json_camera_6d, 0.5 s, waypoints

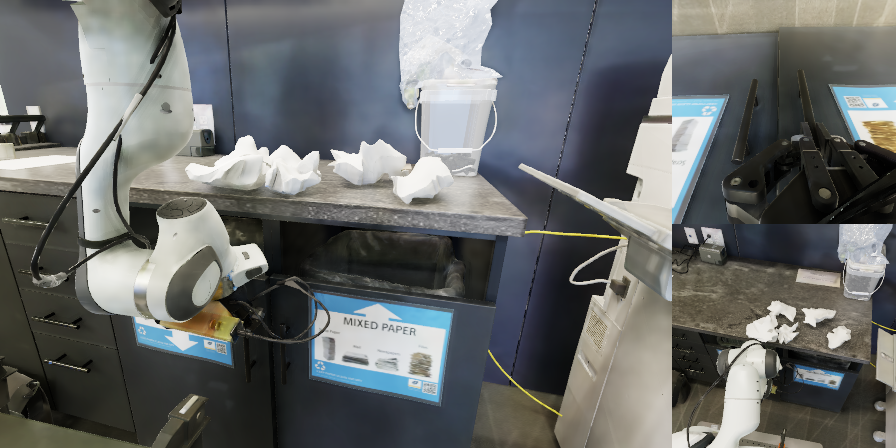R -197 229 714, 8 74 67, -96 -12 25, 13. Camera 151, 2 -95 -31
{"arm": {"position": [-0.197, 0.229, 0.714], "rotation": [-0.268, 0.660, -0.702, -0.960, -0.120, 0.254], "gripper": 0.013}}

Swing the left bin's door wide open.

{"arm": {"position": [-0.234, 0.252, 0.635], "rotation": [-0.439, 0.517, -0.735, -0.893, -0.159, 0.421], "gripper": 0.000}}
